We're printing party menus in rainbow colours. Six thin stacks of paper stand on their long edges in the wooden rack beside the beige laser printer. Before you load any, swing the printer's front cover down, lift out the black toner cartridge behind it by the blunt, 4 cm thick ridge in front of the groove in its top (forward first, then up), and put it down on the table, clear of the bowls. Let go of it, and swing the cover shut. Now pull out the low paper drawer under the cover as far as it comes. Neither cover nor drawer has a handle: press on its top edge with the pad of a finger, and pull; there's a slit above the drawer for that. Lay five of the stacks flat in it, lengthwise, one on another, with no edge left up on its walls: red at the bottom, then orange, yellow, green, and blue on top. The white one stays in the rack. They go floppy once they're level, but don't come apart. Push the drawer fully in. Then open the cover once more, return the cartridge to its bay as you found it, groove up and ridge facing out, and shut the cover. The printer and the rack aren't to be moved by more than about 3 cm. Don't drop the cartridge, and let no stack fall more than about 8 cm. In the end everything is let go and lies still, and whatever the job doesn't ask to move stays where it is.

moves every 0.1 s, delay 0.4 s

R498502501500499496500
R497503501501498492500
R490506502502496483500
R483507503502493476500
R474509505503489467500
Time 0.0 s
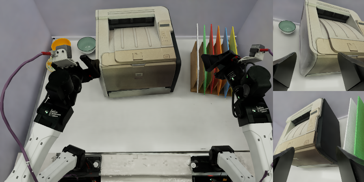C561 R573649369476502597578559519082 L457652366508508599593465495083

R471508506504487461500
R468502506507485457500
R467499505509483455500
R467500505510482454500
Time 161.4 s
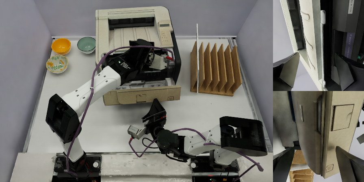C561 R522702344460508591501400509082 L505674396527550582503585447070

R519542502494502481500 L501498492
R519542502494502481500 L501497493
R518542502494502481500 L500496495
R518542502494502481500 L499496498
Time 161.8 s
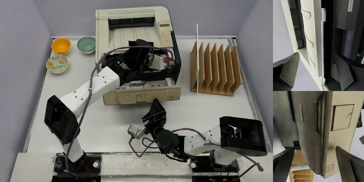C561 R522702344460508591501400509082 L505673395526550582503585447070

R518542502494502481500
R518542502494502482500
R518541502494502482500 L501502501
R518542502494502481500
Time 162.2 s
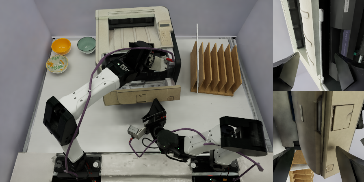C561 R522702344460508591501400509082 L505672393527550582504585447070

R519542502494502481500
R518542502494502481500
R518542502494502481500
R519542502494502481500
R519542502494502481500
R519542502494502481500 L496502497499498499500
R518542502494502481500 L490503494497496498500
R518542502494502482500 L477502486495491496500
R518542502494502481500 L465497479493488494500
R518542502494502481500 L447491470491482491506
R519542503494502481500 L435487463490479489506
R519542502494502481500 L425488458488475488507
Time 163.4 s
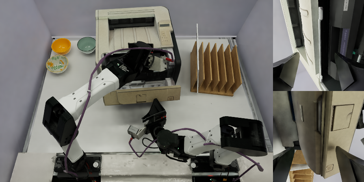C561 R522702344460508591501400509082 L504674393526551582506584446070

R518542502494502481500 L418492456487473488500
R516537503494501482500 L418496454486473488506
R514533504495501483500 L420500453486473489500
R510522507495499486500 L425501453487474489500
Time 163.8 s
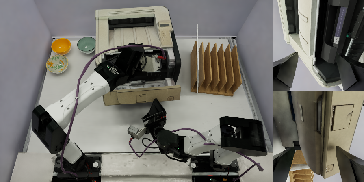C561 R522702344460508591501400509082 L493670384520554582521579443076

R505511510496498489500 L430501454488475490500
R502505514494497489500 L442500461490479491500
R498499518493497491500 L452498467492483492500
R499501525486497488500 L468497478495488494500
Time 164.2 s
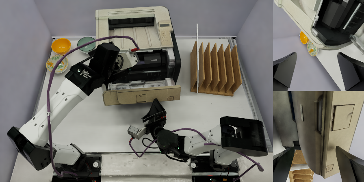C561 R522702343460508591499400509082 L466663370505559580549569446082

R501507529480497485500 L479494486497492495500
R504513531470496483500 L489493493499496496500
R506521529463496482500 L495494496499498497500
R508527526457496482500 L498494498
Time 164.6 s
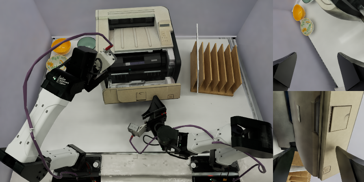C561 R521697346458511590498401511082 L450663361494563577563562453082

R509531522453497483500 L499494498
R508534522454498484500 L499494499
R507535522456499486500 L499494499
R505536521465499489500 L499495500
